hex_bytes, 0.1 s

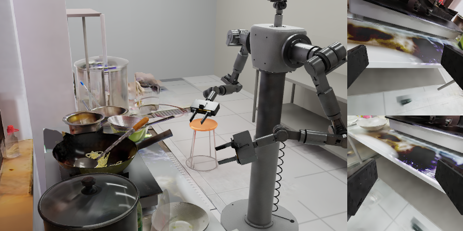R 139 772 2021, -44 37 -81, -88 0 48, 65. L 227 793 1595, -92 37 9, -7 -39 92, 81. Base. Head 0 28. Camera 969, 0 34 94, 100 0 0

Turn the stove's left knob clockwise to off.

83A7FC7EC7FE8098034FA83C8177E78018077F1274800800800800800
